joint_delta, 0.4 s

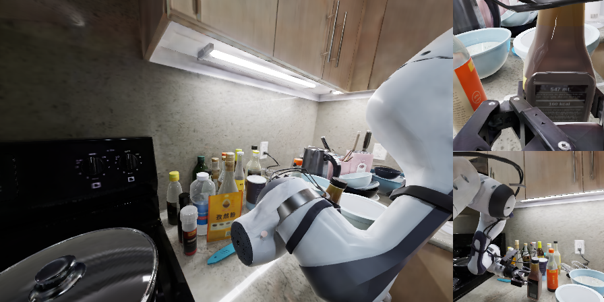R joints -16 43 39 -112 -85 72 -15, 540 -84 111, 0 -98 -19, -99 3 -16, 64. Camera 378 394 393, 81 -54 -21, -55 -84 3

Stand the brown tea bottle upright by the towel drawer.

R512492470450411507424461
